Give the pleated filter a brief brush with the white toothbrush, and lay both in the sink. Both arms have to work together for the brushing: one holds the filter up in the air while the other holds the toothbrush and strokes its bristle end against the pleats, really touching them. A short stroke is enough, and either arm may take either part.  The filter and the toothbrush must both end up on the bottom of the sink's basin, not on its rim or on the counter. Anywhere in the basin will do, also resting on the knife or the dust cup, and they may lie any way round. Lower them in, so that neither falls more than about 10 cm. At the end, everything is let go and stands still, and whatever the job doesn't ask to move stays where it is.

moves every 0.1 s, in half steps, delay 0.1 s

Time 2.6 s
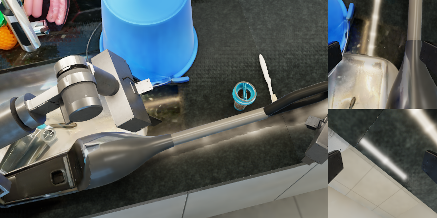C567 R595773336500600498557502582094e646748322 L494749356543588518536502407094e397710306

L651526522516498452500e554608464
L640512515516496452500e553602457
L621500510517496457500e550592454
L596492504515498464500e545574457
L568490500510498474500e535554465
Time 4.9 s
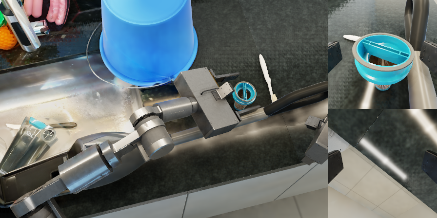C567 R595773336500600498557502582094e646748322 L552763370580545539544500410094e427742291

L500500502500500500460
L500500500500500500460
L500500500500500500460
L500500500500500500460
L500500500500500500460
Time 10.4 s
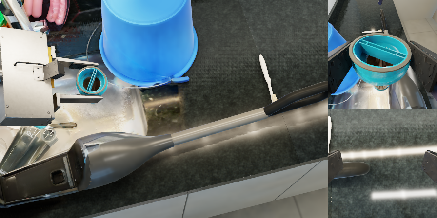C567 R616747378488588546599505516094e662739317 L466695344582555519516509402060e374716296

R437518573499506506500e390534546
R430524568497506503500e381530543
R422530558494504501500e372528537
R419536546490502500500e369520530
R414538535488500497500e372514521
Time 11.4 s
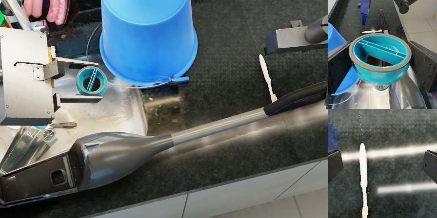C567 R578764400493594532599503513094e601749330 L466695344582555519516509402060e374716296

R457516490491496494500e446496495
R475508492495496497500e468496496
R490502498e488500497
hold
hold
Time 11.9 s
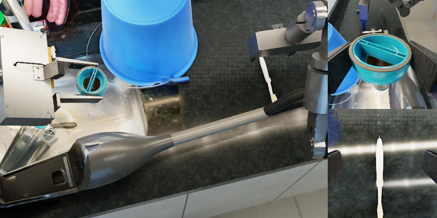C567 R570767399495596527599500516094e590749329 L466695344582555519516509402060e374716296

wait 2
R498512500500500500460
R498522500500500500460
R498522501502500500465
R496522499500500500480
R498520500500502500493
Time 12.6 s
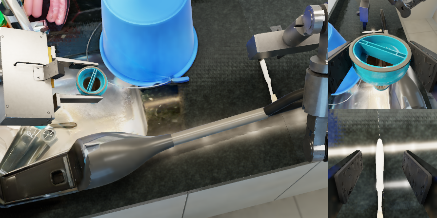C567 R570770399495596528599500516044e590750328 L466695344582555519516509402060e374716296

R498518501
R498516500
R498514500
R498514500
R498512500
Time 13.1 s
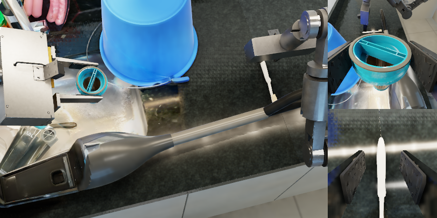C567 R569774400495596528599500516040e590752326 L466695344582555519516509402060e374716296

R500510500
R500508500
R500508500
R500510500
R498508500
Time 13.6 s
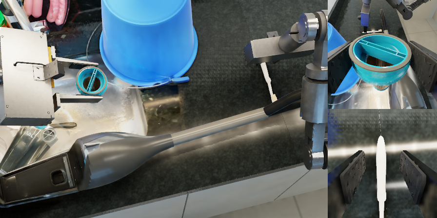C567 R569777400496596528599500515040e590754324 L466695344582555519516509402060e374716296

R500506500
R500506500
R500506498
R500506500
R498506500
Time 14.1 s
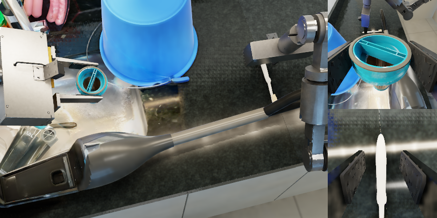C567 R569778400496596528599500515040e590755323 L466695344582555519516509402060e374716296

R500504500
R500504500
R500506500
R500506500
R500504500
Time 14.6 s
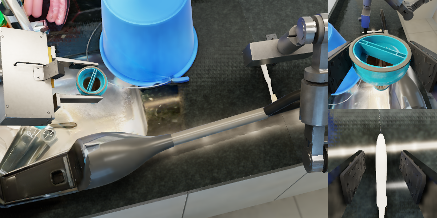C567 R569780400496596528599500515040e591755323 L466695344582555519516509402060e374716296

R500504500
R498506500
R498504500
hold
hold
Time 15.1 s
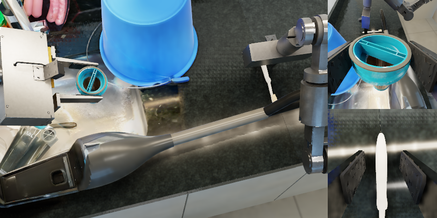C567 R569781400496596528599500515040e591756322 L466695344582555519516509402060e374716296

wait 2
R500500500500500500461
R500500500500500500461
R500500500500500500482
R500500500500500500490
R500500500500500500490
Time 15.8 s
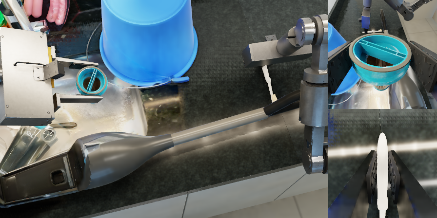C567 R569781400496596528599500515012e591755322 L466695344582555519516509402060e374716296

R500500500500500500490
R500488500
R500476500
R500480500
R502480499
R501476496
R500472498
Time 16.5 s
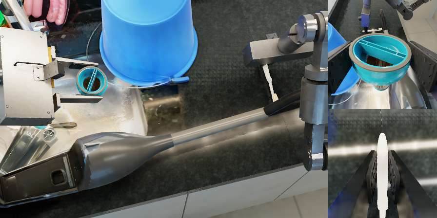C567 R569777399495596527599500515012e590754324 L466695344582555519516509402060e374716296

R500472498
R501476496
R500488498
hold
hold
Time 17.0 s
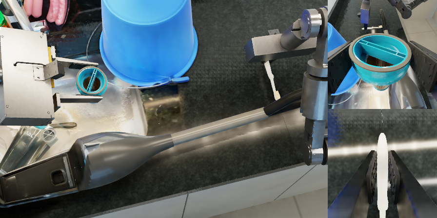C567 R569772398495596528599501515012e590752326 L466695344582555519516509402060e374716296

hold
R496494509507496498490e504502501
R476478531524486495490e517508496
R443458550545474494490e531518491
R401444544557460495490e544526486
R358442509560446500490e554530482
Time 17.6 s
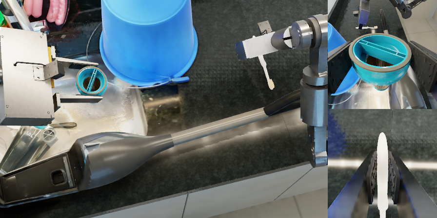C567 R559764406492586550595492529012e594754325 L466695344582555519516509402060e374716296

R326454460554438505490e559530477
R318478409544434506490e559526477
R335500374529436507490e554522480
R376514374517450508490e543514484
R430514415507470506490e527508490
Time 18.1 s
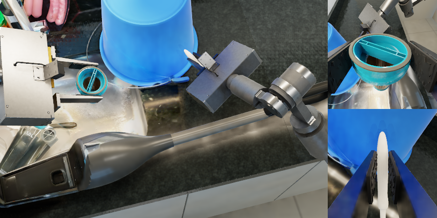C567 R514756387452559565567476570012e608760321 L466695344582555519516509402060e374716296

R477508468501488502490e509502496
R497500495
hold
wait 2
R490498500495500503490e491498502
R459490498484500515490e473494508
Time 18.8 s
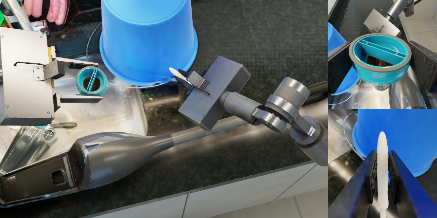C567 R508757379445557561561477576012e610761320 L466695344582555519516509402060e374716296

R421478495470500530490e454490514
R389460492457498541490e434484517
R366438482445496551490e417478519
R354414475435496558490e409472517
R353392469428496561490e404466514
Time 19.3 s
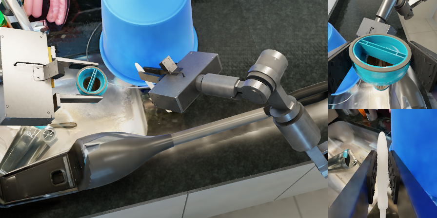C567 R482747376424553538559530575012e595757323 L466695344582555519516509402060e374716296

R362378467424494558490e405462510
R376372470423492556490e410460507
R397376475429492549490e419462501
R420394481439494539490e433466498
R442418486452494530490e450474496
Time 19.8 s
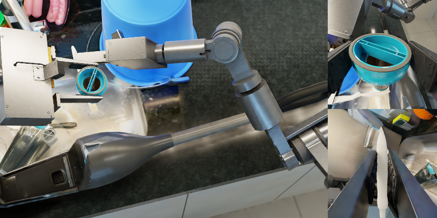C567 R449716370403522506523593530012e573748325 L466695344582555519516509402060e374716296

R467452492472496516490e469484499
R488482497490498506490e490494500
R498496500
hold
hold
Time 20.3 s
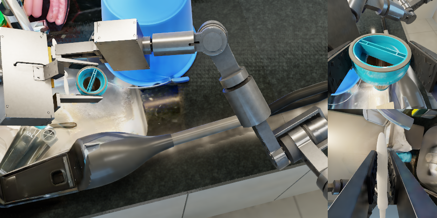C567 R443707368401512500512598513012e567745324 L466695344582555519516509402060e374716296

hold
R512500503
R523498506500502498490
R521498505
R518498504
R519498507
R514486503
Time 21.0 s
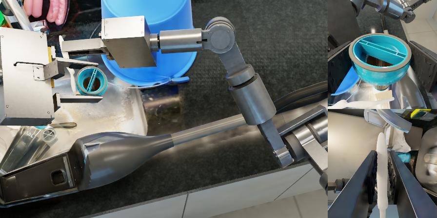C567 R447706370401513501513598514012e569745326 L466695344582555519516509402060e374716296

R506476499
R502484500
R502484500
R502478499
R504496501e491500494
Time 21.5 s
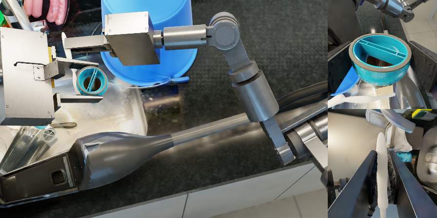C567 R449701369401513501513598513012e569744327 L466695344582554518516509402060e374716296

R505518503e495512486
R503514503
R503516503
R503522503
R503520503
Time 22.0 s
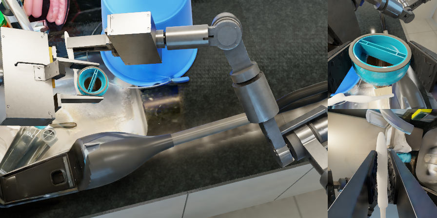C567 R450704370401512501513598514011e569744326 L467695344582554518516510402060e374716296

R504496501
R504478499
R502482499
R502480500
R504476499
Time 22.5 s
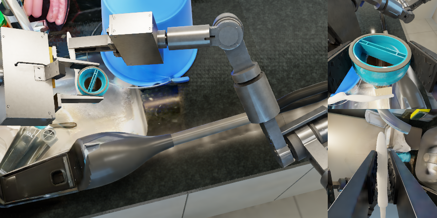C567 R450703370401513501513598513011e569745326 L467695344582554518516510402060e374716296

R502484499
R498496500
R494502499
R494502499e485500492
R494502499e485500492
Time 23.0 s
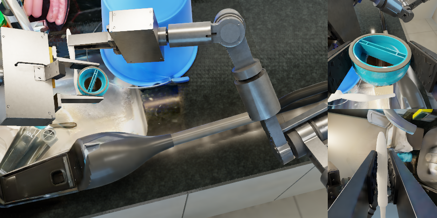C567 R451700370401512501513598513011e569743327 L467695344582554518516509402060e374716296

R495500497
R494500499
R494500499
R496500499
R496502499
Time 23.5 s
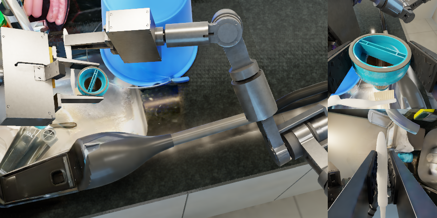C567 R449700369401512501512598513011e567743326 L467695344582554518516509402060e374716296

R496502499
R496500499
R496502499
R495502497
R495500497
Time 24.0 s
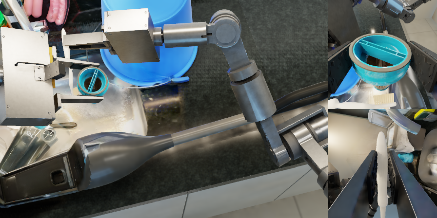C567 R448700369401512501512598513011e566743326 L467695344582554518516509402060e374716296

R496500499
R496502499
hold
hold
hold
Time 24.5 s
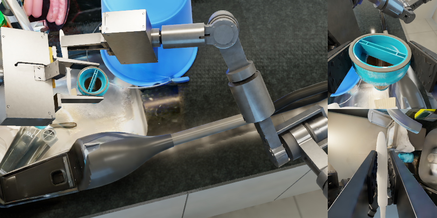C567 R447700369401512501512598513011e565743325 L467695344582554518516509402060e374716296

hold
R483530502499500494490e495500497
R445612505500504475490e482500490
R413712504503510453490e470502480
R412790497511510437490e459504472
R444826495522508427490e454502468
R492818500530506425490e455502466
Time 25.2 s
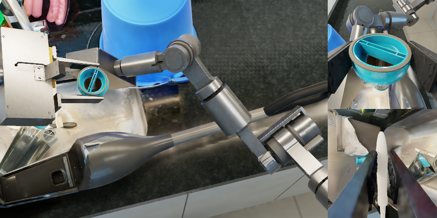C567 R431753370414550510551585516011e559743321 L467695344582554518516509402060e374716296

R531770509535502432490e460502470
R548696516533498448490e471500477
R536608515522498468490e483500486
R513538505507500487490e491498494
hold
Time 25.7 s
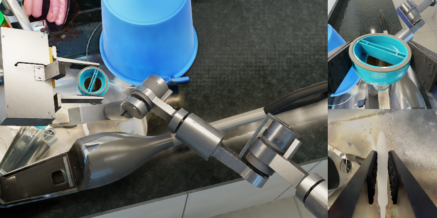C567 R438809373446580527583545532011e551744314 L467695344582554518516509402060e374716296

hold
hold
hold
R500500500500500500528
R500500500500500500528
R500500500500500500514
